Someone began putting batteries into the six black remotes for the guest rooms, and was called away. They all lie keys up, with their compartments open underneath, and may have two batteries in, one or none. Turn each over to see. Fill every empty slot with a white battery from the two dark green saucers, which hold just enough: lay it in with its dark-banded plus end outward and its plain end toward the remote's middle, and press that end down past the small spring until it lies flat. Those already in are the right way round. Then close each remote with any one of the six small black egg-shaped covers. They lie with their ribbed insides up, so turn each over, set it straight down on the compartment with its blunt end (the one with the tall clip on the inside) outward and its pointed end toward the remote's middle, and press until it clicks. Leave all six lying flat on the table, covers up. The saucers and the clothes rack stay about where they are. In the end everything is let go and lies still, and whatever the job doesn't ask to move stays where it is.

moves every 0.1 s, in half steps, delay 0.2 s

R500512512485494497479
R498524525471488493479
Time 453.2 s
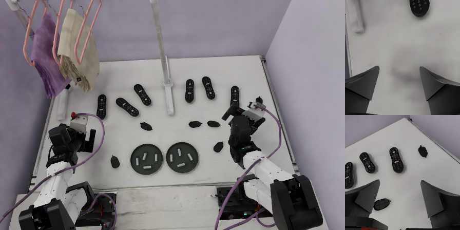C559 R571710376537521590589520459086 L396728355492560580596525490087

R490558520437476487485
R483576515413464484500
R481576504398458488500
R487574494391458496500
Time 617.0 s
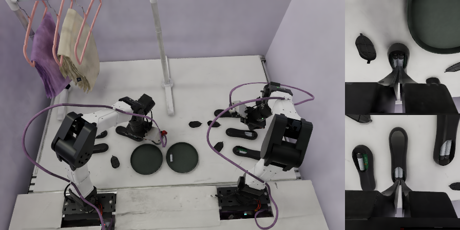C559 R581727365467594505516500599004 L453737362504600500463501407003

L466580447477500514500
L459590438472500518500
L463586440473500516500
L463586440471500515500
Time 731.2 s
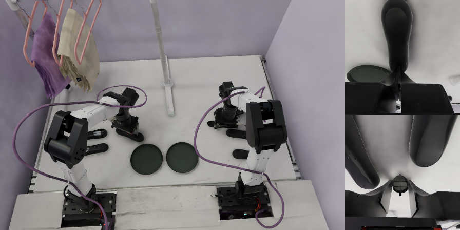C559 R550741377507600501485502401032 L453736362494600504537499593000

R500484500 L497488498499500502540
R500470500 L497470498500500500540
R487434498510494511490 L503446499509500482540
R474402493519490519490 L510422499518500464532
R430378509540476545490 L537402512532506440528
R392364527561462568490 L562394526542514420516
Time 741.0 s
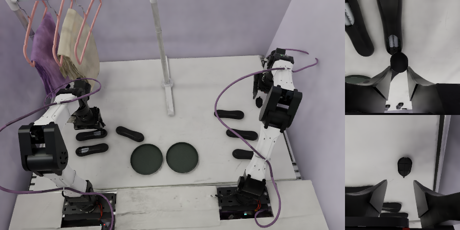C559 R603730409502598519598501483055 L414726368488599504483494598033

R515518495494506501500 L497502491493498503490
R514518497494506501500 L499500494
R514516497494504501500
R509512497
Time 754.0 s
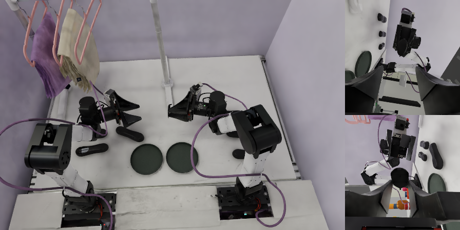C559 R490702370402503519503600501032 L465702372592510538502402520069

R491476492509494508490 L561468483538530493500
R495480497508498505490 L555466485530520494500
R496486495507498504490 L555466488528514494500
R496488495505498503490 L548466493525510495500
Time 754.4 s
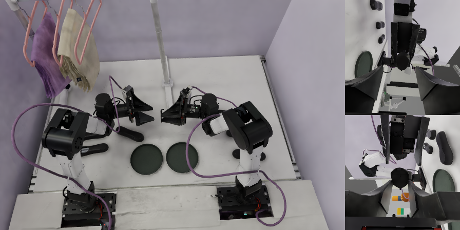C559 R485702367401500511500600498032 L478704372597504522502401511069

R496488495505498503490 L538468496522506495500
R495490497505498503490 L519466500522504495500
R497492498 L507470500520502494500
R497494498 L501472498519504496500
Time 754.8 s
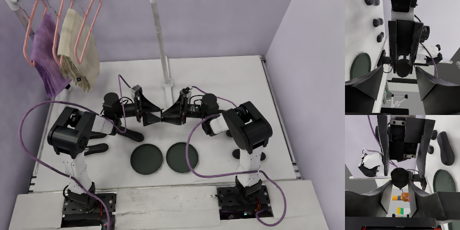C559 R485701367401499511499600499032 L485703371598503518502400508069

L501472496519504496500
L502470494519506496500
L502470494519506496500
L502472494519506496500
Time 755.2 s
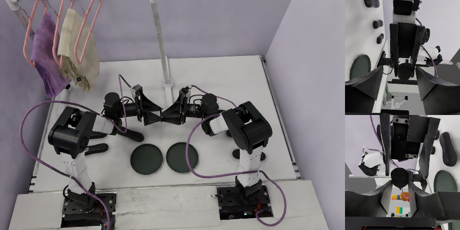C559 R485700366401498510498600501032 L485703372598503519502400508069

L502474494519504496500
L500480493514504497500
L500484493510504499500
L500488493506504499500
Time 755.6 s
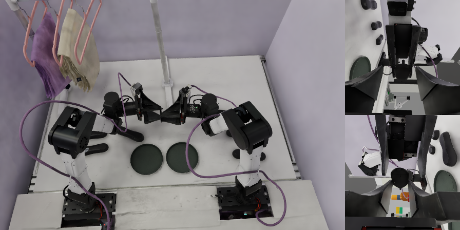C559 R485700366401498510498600501032 L486701372598501519501400503069

L501490496
L499492497
L500496500
hold
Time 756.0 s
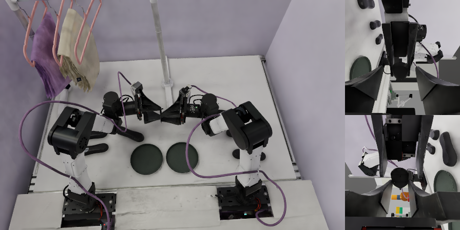C559 R485700366401498510498600501032 L486700371598500517500400500069

hold
hold
hold
L500502500497498501460
L500502500497498501460
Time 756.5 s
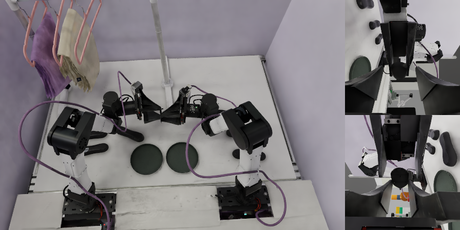C559 R485700366401498510498600501032 L486700371599500517500400499069

L500502500497498501465
L500500500497498501490
L500500500497498501490
L500500500497500501490
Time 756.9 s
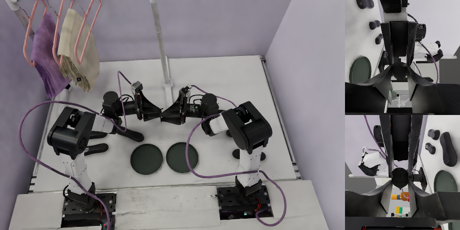C559 R485700366401498510498600501032 L486700371599500517500400499033

hold
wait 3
R500502500500502500525
R500502500501502498525
R500502500501500498521
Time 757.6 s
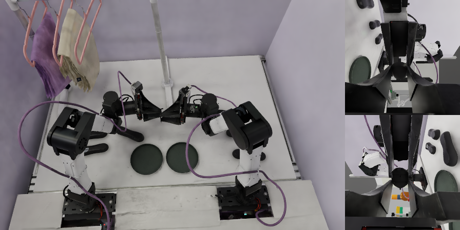C559 R485700366401498510498600500033 L486700371599500517500400499033

L499506502
L499508502
L499508502
L501508503
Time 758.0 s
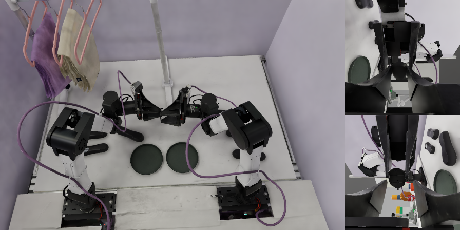C559 R485701366400499510499600500055 L486699371599500517500400499033

R519496500 L487508501
R535496501 L474508500497498501490
R551496502 L438516493488480504490
R563496503 L405524484477466509490
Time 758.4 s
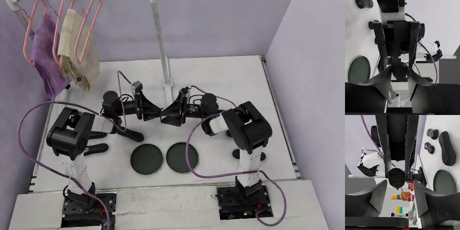C559 R485701366400499510499600500055 L486699371599500517500400499033

R550496499 L390550486456448519490
R532492492 L398566498445438529490
R515490488 L403590487433436537490
R512490489 L399614468421438541490
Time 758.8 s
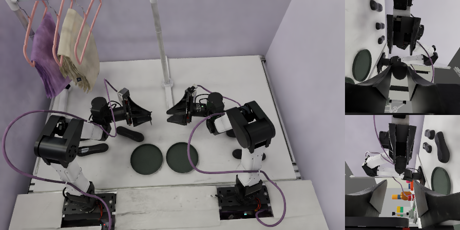C559 R491702368401500511500600499055 L474702368596506529503401511033

R511490490 L391620441417442544490
R513490492 L385616428417444544490
R510490495 L384610410417448547490
R508490498 L384608396416452548490
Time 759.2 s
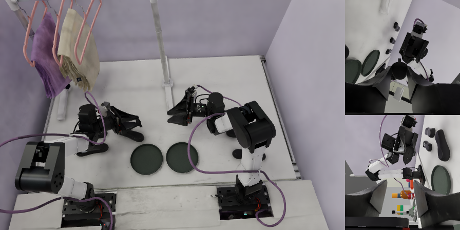C559 R492701367400500509499600499055 L458710366577535554510411544033

R504496501 L377604384415452554490
L370598377410454558490
L360578381409456563490
L351556389410458565490
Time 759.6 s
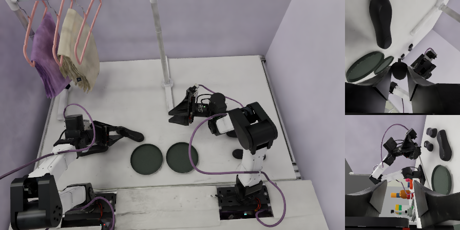C559 R493700367400498509498600502055 L440720355550567555510432573033

L340536401408462564490
L334522407405466562490
L338512440414470549490
L349502469427472536490
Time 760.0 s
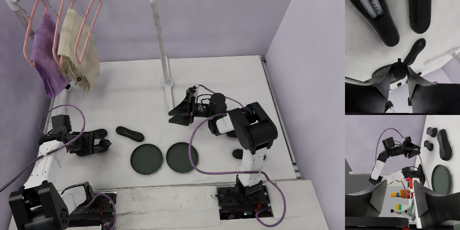C559 R493700366400498509498600502055 L418724346514593534503465594033

L389498483450480522490
L426494490470488514490
L462498482481494507490
L479500481484498502490
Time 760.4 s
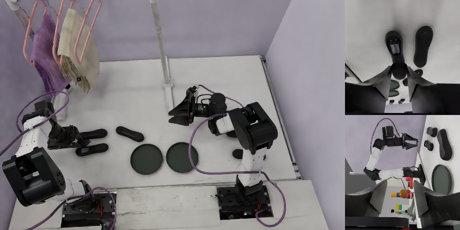C559 R493700366400498509498600501055 L395724346494600507490493599033

L488504482487498498490
L490506482487500498490
L495508482487500498490
L496508483488502500490
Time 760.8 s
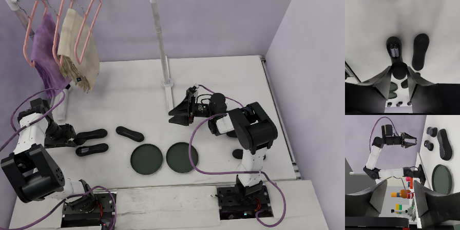C559 R493700366400498509498600501055 L392722346492600504487495599033

L495508485489502498490
L495508485489502498490
L497508486491502499490
L497504491493500500490
L499502494
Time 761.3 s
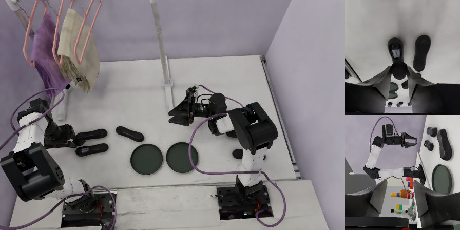C559 R493700366400498509498600501055 L392723345492600502488497599033

hold
hold
hold
hold
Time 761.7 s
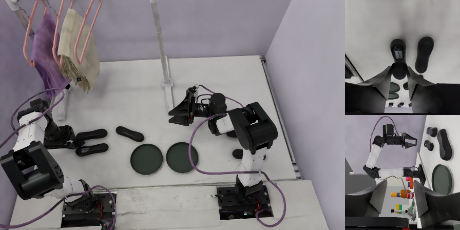C559 R493700366400498509498600501055 L392723344492600499488500599033

L498514499503492502490
L497528498507486504490
L500546493505484503490
L504560491505484503490
L500550500508486503490
L497540505508490503490
L495528511508492503490
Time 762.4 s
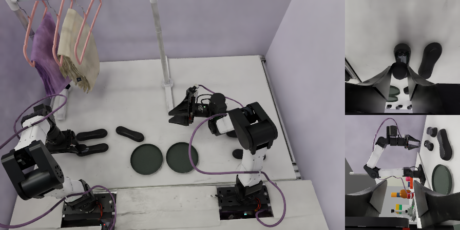C559 R493700366400498509498600501055 L393730341493600497484502599033

L497526508506494502490
L499526504504494501490
L502528501
L503524499
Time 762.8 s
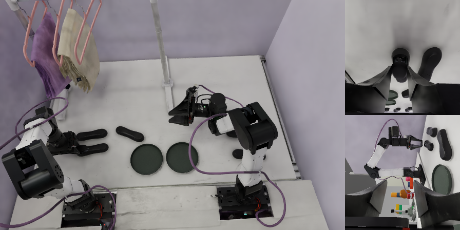C559 R493700366400498509498600501055 L392733342491600499482500598033

L503524499
L504520498
L503516499
L503514499
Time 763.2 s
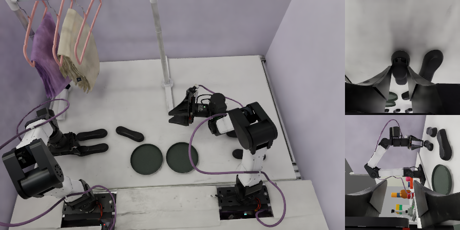C559 R493700366400498509498600501055 L392735342491600499482499598033

L503512499
L504512498
L504512498
L504510498
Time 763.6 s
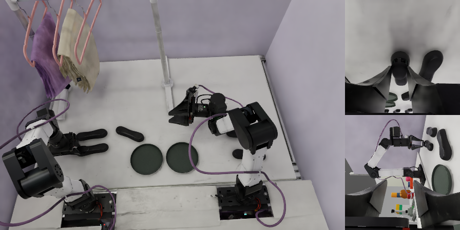C559 R493700366400498509498600501055 L392735342491600500482499598033

L503506499
hold
hold
hold
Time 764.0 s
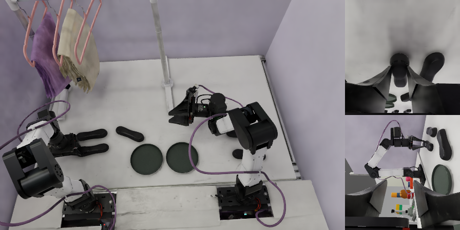C559 R493700366400498509498600501055 L392736342491600500480499598033

L503500499498500499516
L503500499498502499516
L503500499498502499513
hold
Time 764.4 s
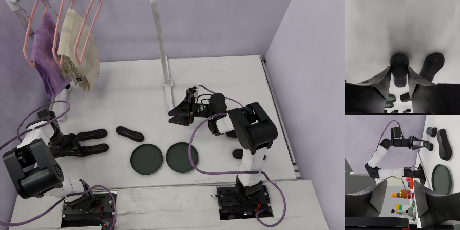C559 R493700366400498509498600501055 L392737342491600500479499598041

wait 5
L500492500
L500486500
L506472502
L511456505499502502500
L517448511
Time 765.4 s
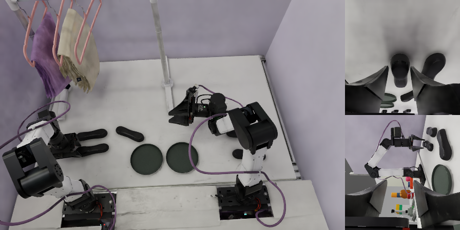C559 R493700366400498509498600501055 L392737342492600499479500598048

L522444514
L515458507
L509470501
L501480498
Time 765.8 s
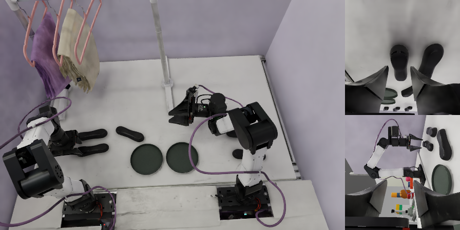C559 R493700366400498509498600501055 L395732343492600498482501598048

L499484502
L498484506504500505500
L497484508504500505500
L497484508504500505500
